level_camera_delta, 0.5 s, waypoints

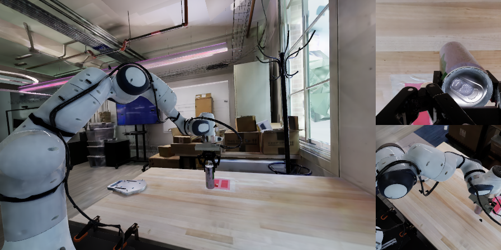R 111 315 805, -1 100 2, -96 -2 29, 53. Camera 473, 0 4 100, 100 6 0

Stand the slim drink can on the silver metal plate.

R503490500498500499459
